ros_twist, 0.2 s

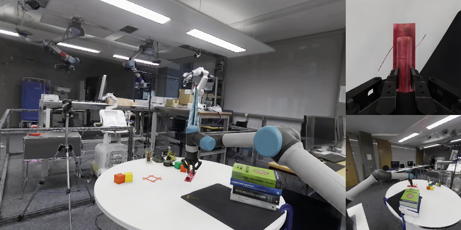R 898 -11 106, 13 -21 -97, -85 -53 0, 17. Camera 74 917 530, 74 -67 -6, -66 -75 7

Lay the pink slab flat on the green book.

twist: {linear: {x: -0.085, y: -0.155, z: 0.128}, angular: {x: 0.06, y: 0.14, z: 0.59}}
gripper: {position: 0.000}
